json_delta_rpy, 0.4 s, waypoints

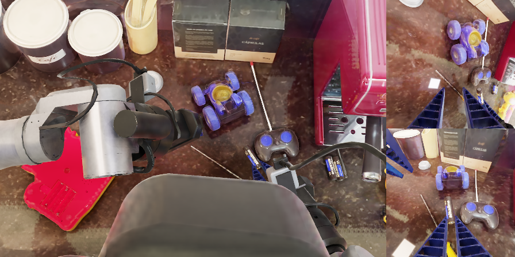R 307 -120 69, 78 41 -47, 47 -88 0, 15. L 347 10 102, 34 -38 -86, 32 -81 48, 32. Camera 61 -13 931, 34 2 -94, 7 -100 0

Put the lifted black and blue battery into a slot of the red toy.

{"right": {"position": {"x": 0.2, "y": -0.1, "z": 0.0}, "grip": 0.00}, "left": {"position": {"x": -21.4, "y": -53.7, "z": -4.2}, "rotation": {"roll": -7.7, "pitch": 3.0, "yaw": 0.1}}}
